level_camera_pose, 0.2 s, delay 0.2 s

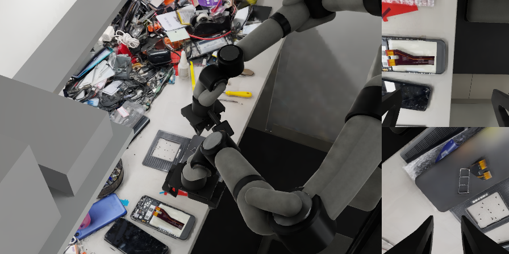R 32 1109 825, 0 100 0, -83 0 -56, 27. L 8 1078 592, 1 100 0, 93 0 -37, 89. Camera 1217, 0 80 60, 100 0 0
R508777456500600500417500444027 L502769398501600500593500463089

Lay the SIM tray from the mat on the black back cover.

R508777457499600500417499444028 L502769398500600500593500463090
